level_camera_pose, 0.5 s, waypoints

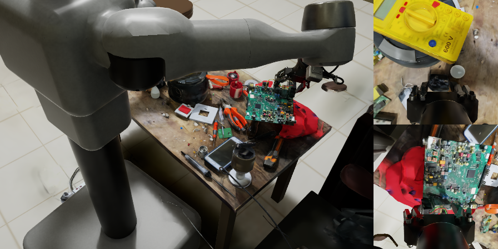R 349 817 926, -14 93 33, -98 -18 9, 74. L -112 919 1093, 13 99 -11, -63 0 -78, 51. Camera 947, 0 73 68, 100 0 0
R587704482486593533402482509074 L472730523513599489437500422051

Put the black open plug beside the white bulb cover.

R587704482486593533402482509033 L470719523514598489436500423062
